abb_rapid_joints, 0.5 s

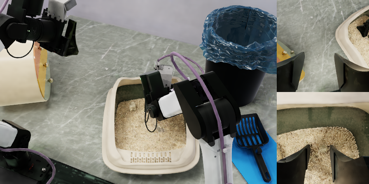R joints 46 113 57 15 24 19, 367 -12 22, 77 21 -60, 27 -96 0, 42. L joints -9 57 67 -47 5 4, 274 248 276, 78 -21 -59, -25 -97 1, 60. Camera -368 -250 903, 63 27 -73, 38 -92 -2
T_ROB_R: MoveAbsJ [45.8,112.9,57.1,15.3,23.7,19.1], vmax, fine, tool0;
T_ROB_R: g_MoveTo 41.6;
T_ROB_L: MoveAbsJ [-8.7,57.1,67.0,-46.9,4.7,3.7], vmax, fine, tool0;
T_ROB_L: g_MoveTo 59.5;

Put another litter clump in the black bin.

T_ROB_R: MoveAbsJ [45.9,113.1,57.1,14.4,24.0,19.2], vmax, fine, tool0;
T_ROB_R: g_MoveTo 0.0;
